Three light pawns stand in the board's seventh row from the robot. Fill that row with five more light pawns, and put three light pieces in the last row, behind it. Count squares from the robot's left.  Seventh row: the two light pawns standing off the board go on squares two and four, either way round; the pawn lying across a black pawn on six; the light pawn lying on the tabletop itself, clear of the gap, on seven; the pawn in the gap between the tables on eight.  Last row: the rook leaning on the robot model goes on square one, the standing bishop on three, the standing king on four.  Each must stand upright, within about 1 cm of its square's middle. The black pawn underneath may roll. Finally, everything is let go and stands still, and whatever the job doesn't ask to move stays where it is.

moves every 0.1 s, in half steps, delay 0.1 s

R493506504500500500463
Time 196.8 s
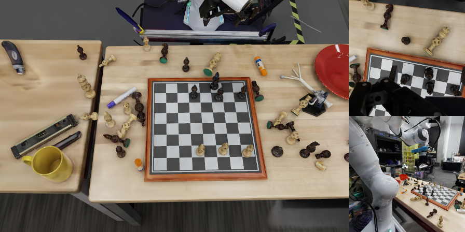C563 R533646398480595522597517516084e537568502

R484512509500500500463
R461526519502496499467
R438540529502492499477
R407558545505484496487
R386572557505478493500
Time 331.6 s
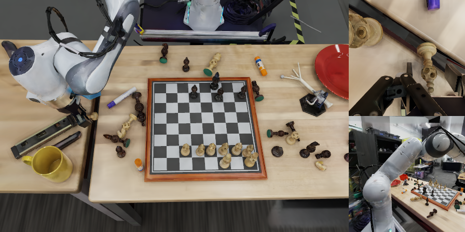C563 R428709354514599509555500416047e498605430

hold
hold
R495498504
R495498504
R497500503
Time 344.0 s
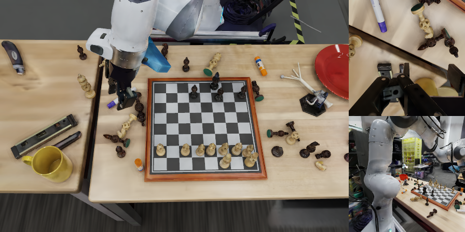C563 R458670350475596486550500413054e528573459

R388504603518494466500
R390498590517494467500
R403498571514496473500
R412500556512496477500
R429506539508494485500
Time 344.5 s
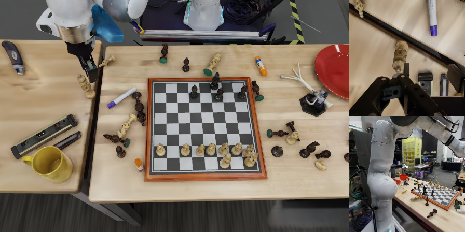C563 R436671372494600497550501413054e521574458

R439512528504494489500
R461518512502494493500
R479520502500494494500
R490514495498496494500
R498506491498496494500
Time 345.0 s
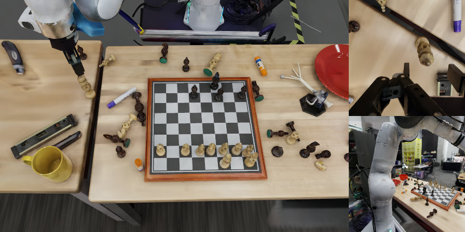C563 R427673379498600502550503414054e518577454

R497500490496496495500
R498496491496496495500
R498496491496496495500
R498498491496496495500
R498498494
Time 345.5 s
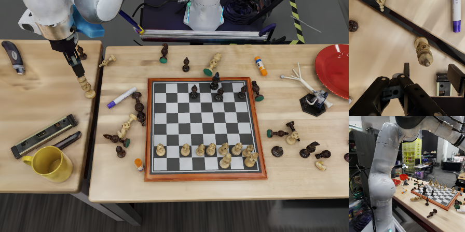C563 R427674378499600501551502414054e517577453

hold
hold
hold
hold
hold
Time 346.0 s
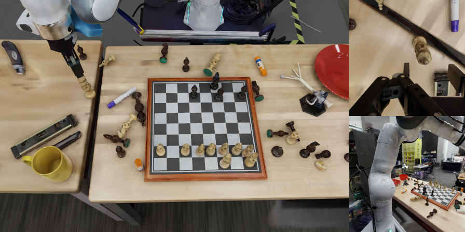C563 R427674378500600500552500414054e517578452

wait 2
R501508502
R501516502
R500538500
R502558499
R499572498
R499580498
